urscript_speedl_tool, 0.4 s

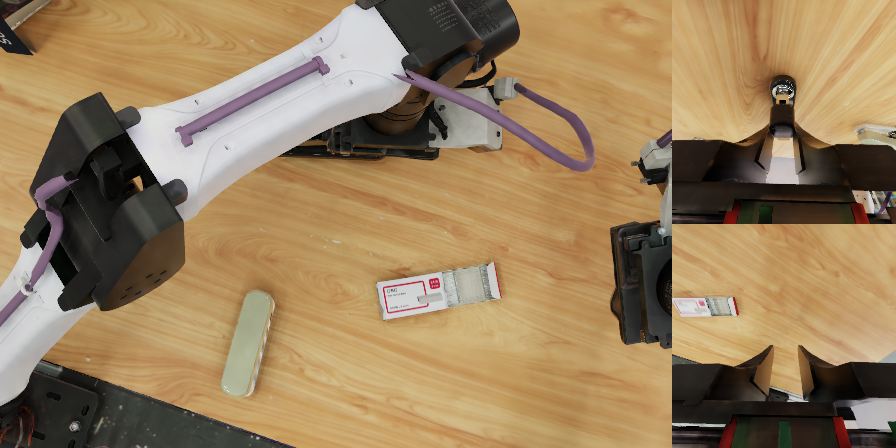R 274 658 45, -6 94 34, 98 0 18, 37. L 5 713 218, -8 100 1, -3 1 -100, 28. Camera 759, 0 99 17, 100 0 0

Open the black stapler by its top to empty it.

speedl(in_tool([0.000, 0.000, 0.000, 0.00, 0.00, 0.00]), a=5) # right
rq_move(142) # right
speedl(in_tool([0.005, 0.080, -0.008, -0.06, 0.01, -0.69]), a=5) # left
rq_move(206) # left
